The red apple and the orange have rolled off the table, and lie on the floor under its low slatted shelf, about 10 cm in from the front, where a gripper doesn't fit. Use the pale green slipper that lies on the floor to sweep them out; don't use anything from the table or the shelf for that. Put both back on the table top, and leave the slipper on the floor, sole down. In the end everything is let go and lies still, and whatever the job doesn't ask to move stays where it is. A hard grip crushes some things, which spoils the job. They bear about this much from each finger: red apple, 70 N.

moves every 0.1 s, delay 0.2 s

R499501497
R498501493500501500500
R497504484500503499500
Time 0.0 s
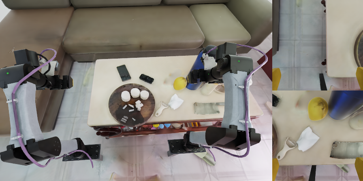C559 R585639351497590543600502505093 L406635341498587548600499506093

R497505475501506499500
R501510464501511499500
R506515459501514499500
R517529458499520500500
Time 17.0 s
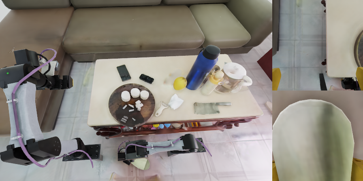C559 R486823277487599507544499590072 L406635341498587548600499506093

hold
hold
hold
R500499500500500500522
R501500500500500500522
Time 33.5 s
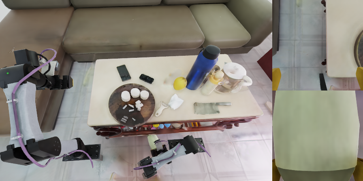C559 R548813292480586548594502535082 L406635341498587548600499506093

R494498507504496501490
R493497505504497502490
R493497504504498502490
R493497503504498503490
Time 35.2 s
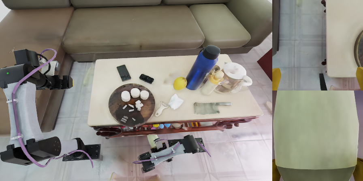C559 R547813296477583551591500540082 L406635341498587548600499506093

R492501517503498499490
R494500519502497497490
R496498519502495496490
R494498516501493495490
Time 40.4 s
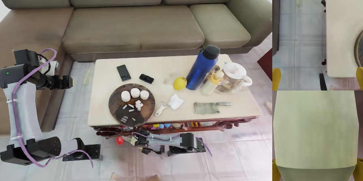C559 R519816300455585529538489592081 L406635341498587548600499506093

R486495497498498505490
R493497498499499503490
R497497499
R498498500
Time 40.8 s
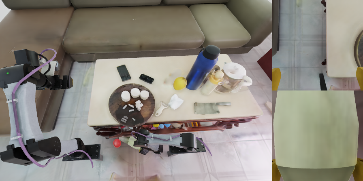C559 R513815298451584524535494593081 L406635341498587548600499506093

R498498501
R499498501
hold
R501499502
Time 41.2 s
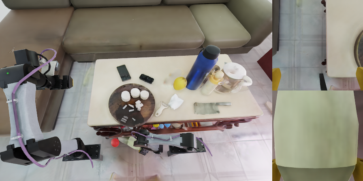C559 R512814298449583522534496594081 L406635341498587548600499506093

R502500502
R502500502
R502500501
R502500501
R502500501
R505497500500502499490
R508495497500502498490
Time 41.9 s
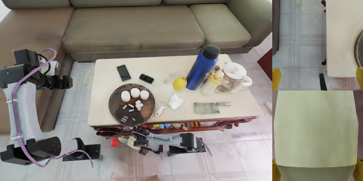C559 R512814298449583522535496594081 L406635341498587548600499506093

R514487491500503495490
R518481485499503493490
R520469476497503488490
R522462472495505485490
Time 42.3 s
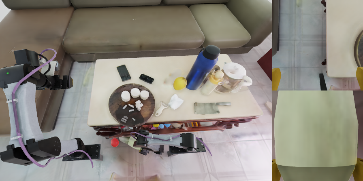C559 R514813298451584524536494593081 L406635341498587548600499506093

R520455469493505481490
R519453468492505478490
R519449471491504477490
R520447473491503475490
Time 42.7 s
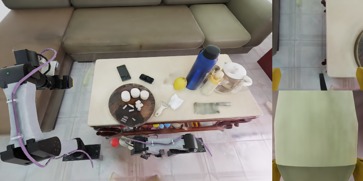C559 R515795287459589519533495594081 L406635341498587548600499506093

R525443478491502476490
R529440481491502477490
R536439485492501479490
R538439488492501481490
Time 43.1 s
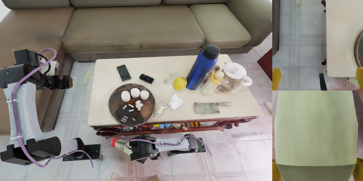C559 R508772279466593513534499594081 L406635341498587548600499506093

R539441490493500483490
R539441491493500485490
R539442493493500486490
R539442495493500488490
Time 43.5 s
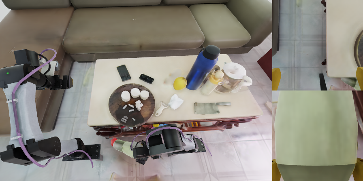C559 R508746276467594507534505594081 L406635341498587548600499506093

R542442496493501489490
R546443497493501489490
R550440500493501490490
R549435501493502491490
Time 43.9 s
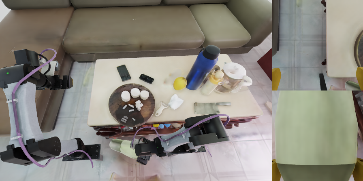C559 R509720274459591501532514594081 L406635341498587548600499506093

R548428502492503493490
R545423502492503496490
R552425507492506496490
R559430510492508494490
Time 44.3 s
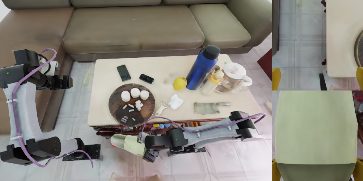C559 R515698276453588498533520592081 L406635341498587548600499506093

R568445521493517489490
R574457529493523485490
R576477533494528480490
R574488529494529478490
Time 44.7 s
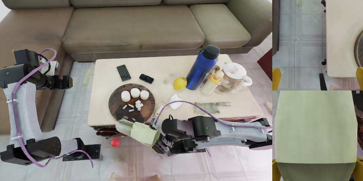C559 R525670283443582500542529586081 L406635341498587548600499506093

R568499521493527478490
R563503516493526479490
R558506514493525482490
R554508513494524483490
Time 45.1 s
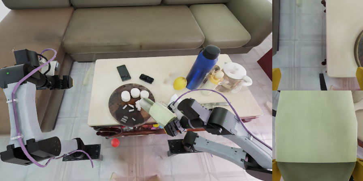C559 R545662299457588522577522561081 L406635341498587548600499506093

R549509511494521485490
R543511509494517487490
R535512505493513489490
R529514502493510491490
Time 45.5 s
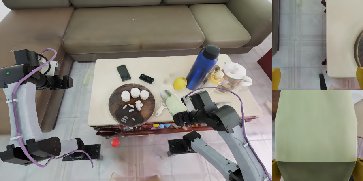C559 R562663308480592534595511528080 L406635341498587548600499506093

R519512500493506494490
R513509501494503496490
R506505501495500498490
R502504500496499499490
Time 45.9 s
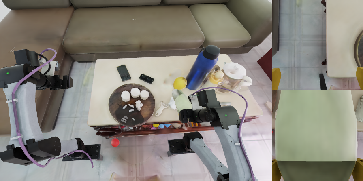C559 R573666311494594535599502510080 L406635341498587548600499506093

R500504499495498500490
R499504498495498500490
R499503498495499500490
R499503498495499500490
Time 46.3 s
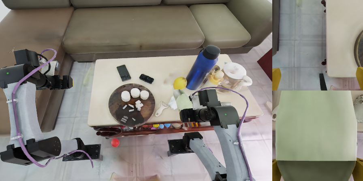C559 R574667312497593535600500509080 L406635341498587548600499506093

R499503498496499500490
R499502497497499500490
R499501497
R499501497
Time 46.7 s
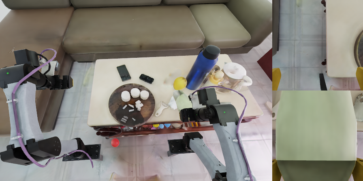C559 R574667312497594533600500509080 L406635341498587548600499506093

R499501497
R499500497
R499500497
R501500495498496499490
R502500493497492498490
R506498492496489496490
R509495492496487494490
R514491492495484493490
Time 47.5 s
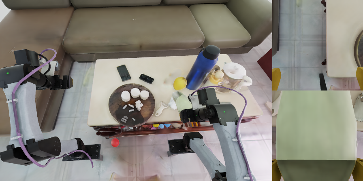C559 R575668311498595531599498514080 L406635341498587548600499506093

R517487492496481492490
R523483491496480491490
R524483489495478491490
R528481487495478490490
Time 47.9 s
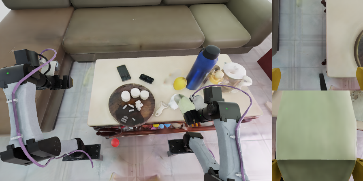C559 R580667310502597526597492522080 L406635341498587548600499506093

R529482487494477490490
R533482484494480491490
R535482482495482491490
R537482475495488492490
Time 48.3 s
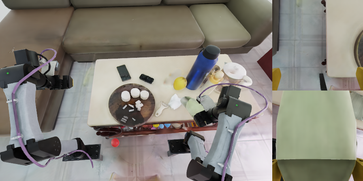C559 R591662307510597521593483534080 L406635341498587548600499506093

R536482472496492493490
R536484466497496494490
R536487462498499495490
R541493451498505494490
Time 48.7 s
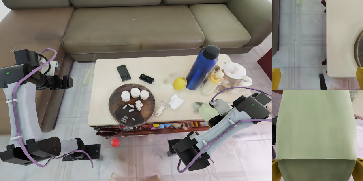C559 R608657297520597513590476536080 L406635341498587548600499506093

R547498444498509492490
R549518440498511493490
R549536439499511494490
R542559448501509497490
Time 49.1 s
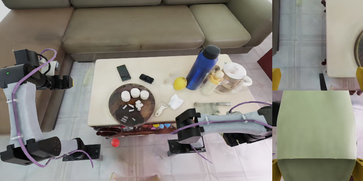C559 R620657279522597504595477521080 L406635341498587548600499506093

R538574457502507499490
R534580468503505498490
R533582473504505497490
R529585477505505496490
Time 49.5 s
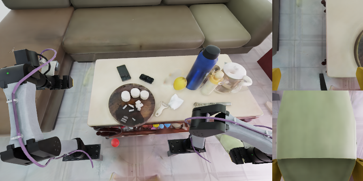C559 R629675263517599502598483508080 L406635341498587548600499506093

R527587480505505495490
R522588485505505494490
R519589487505505494490
R515589490506505494490
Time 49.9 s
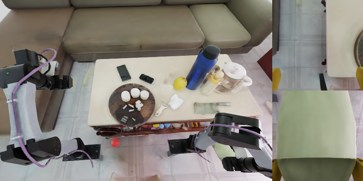C559 R634709256509599506600491501080 L406635341498587548600499506093

R511589492506505494490
R506589498507505493490
R501589503508505493490
R496588510509505493490
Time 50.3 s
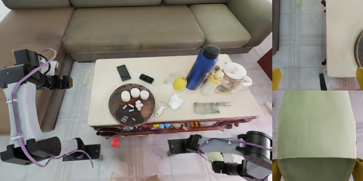C559 R634741254505599512600496495080 L406635341498587548600499506093

R495587514511505492490
R496582521513505490490
R496578527514505489490
R491568539517505489490
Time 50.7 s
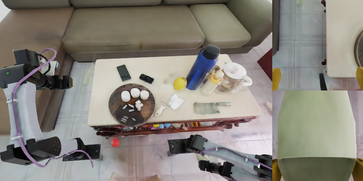C559 R627772258503598521599500489080 L406635341498587548600499506093

R487561548520505490490
R485550553521506491490
R485543555522507492490
R485536554519508494490
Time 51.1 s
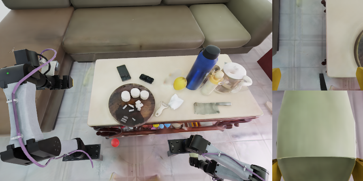C559 R621797268510594534599495486080 L406635341498587548600499506093

R484532553517507497490
R481521551514504500490
R479512546512503502490
R484503533509503503490
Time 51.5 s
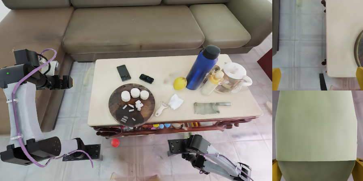C559 R615811283515587547598493481079 L406635341498587548600499506093

R490500523508503503490
R495497513506504502490
R497496510506504502490
R495496510506503502490
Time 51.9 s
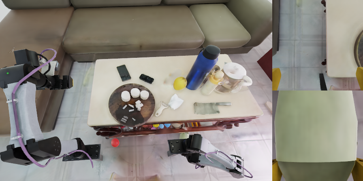C559 R610814291513585551598496482079 L406635341498587548600499506093

R494496511506503502490
R493496511506502502490
R493496511507502502490
R492496510506502502490
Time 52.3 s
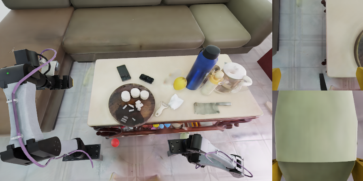C559 R611814291514585551598495481079 L406635341498587548600499506093

R493496509506502502490
R495497507504501502490
R496497504503501502490
R496498503
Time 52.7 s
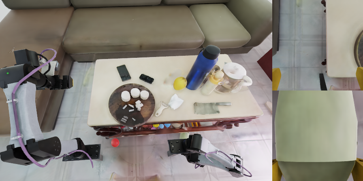C559 R610813293514584553598496480079 L406635341498587548600499506093

R496499502
R496499502
R496499501
R496499501
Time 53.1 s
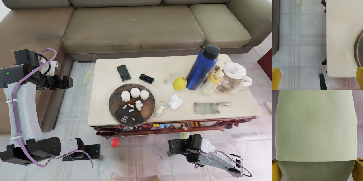C559 R610813294515583554598497479079 L406635341498587548600499506093

R497500501
hold
hold
hold
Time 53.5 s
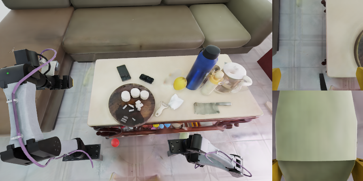C559 R609813294513582555598498479079 L406635341498587548600499506093

hold
R503500501500502499490
R507500503501504498490
R508501507502506498490
R509502511502506497490
R508502515502506497490
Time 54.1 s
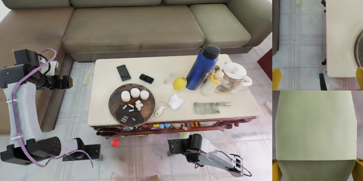C559 R609813295513582555597500477079 L406635341498587548600499506093

R509502517501506497490
R510500517501506497490
R511498517500507497490
R513496515501509498490
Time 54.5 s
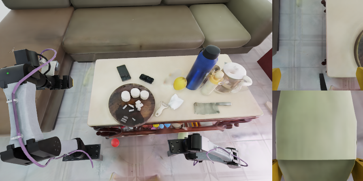C559 R606814300511581557597505474079 L406635341498587548600499506093

R514496515500510499490
R516496514500510499490
R517496514500509498490
R517496512500509497490
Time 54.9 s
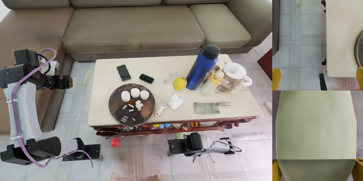C559 R604814306507581558595512472079 L406635341498587548600499506093

R517496510499509496490
R521496506499510495490
R525497502498511494490
R530498499498512492490
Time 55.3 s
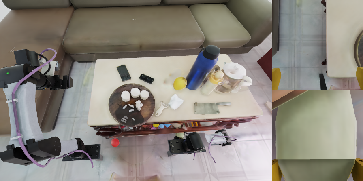C559 R603813311505581559593518468079 L406635341498587548600499506093

R533499498497512491490
R535499497497512489490
R537500496497512488490
R539500495496511487490
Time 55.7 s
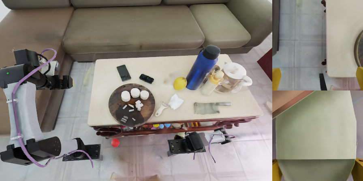C559 R604813312508581559589521460079 L406635341498587548600499506093

R540501494496510487490
R542501493495510486490
R544501492495510485490
R545501491494511485490
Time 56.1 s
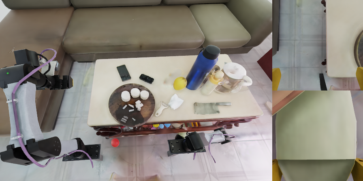C559 R607813312512581558586521453079 L406635341498587548600499506093

R548501490494512484490
R550501489494513484490
R550500488494513485490
R549500487494514486490
